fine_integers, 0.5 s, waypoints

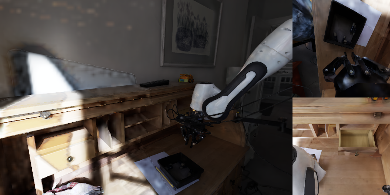R 563 49 127, 16 2 -99, 98 12 16, 22. Camera 179 679 539, 75 -63 -21, -65 -76 0
56340,4873,12735,20135,22632,1769,2172

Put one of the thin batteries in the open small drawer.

57027,11122,8582,25554,18343,20,2242
